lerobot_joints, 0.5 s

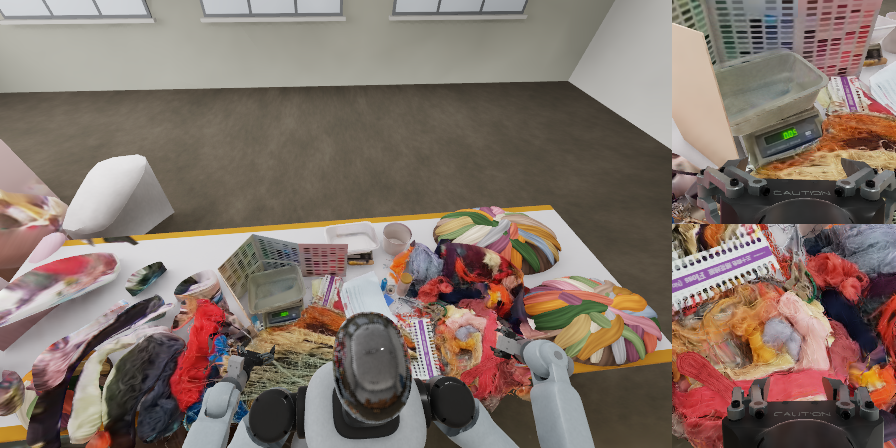R joints -134 50 109 125 -2 -10 -64, 229 -547 266, 50 -10 -86, 76 -42 50, 60. L joints 134 -51 -70 -135 -45 16 10, 297 328 199, 78 -22 -59, -29 -96 -1, 101. Camera -124 72 1340, 67 -5 -74, -6 -100 0
{"right_j1.pos": -134.4, "right_j2.pos": 49.9, "right_j3.pos": 109.0, "right_j4.pos": 124.9, "right_j5.pos": -2.4, "right_j6.pos": -9.7, "right_j7.pos": -63.8, "right_grip.pos": 59, "left_j1.pos": 134.2, "left_j2.pos": -51.3, "left_j3.pos": -70.5, "left_j4.pos": -135.1, "left_j5.pos": -44.6, "left_j6.pos": 15.9, "left_j7.pos": 10.3, "left_grip.pos": 100}

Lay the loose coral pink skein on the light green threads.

{"right_j1.pos": -137.3, "right_j2.pos": 49.3, "right_j3.pos": 110.5, "right_j4.pos": 121.6, "right_j5.pos": -9.4, "right_j6.pos": -0.9, "right_j7.pos": -62.6, "right_grip.pos": 52, "left_j1.pos": 134.2, "left_j2.pos": -51.3, "left_j3.pos": -70.5, "left_j4.pos": -135.1, "left_j5.pos": -44.6, "left_j6.pos": 15.9, "left_j7.pos": 10.3, "left_grip.pos": 100}
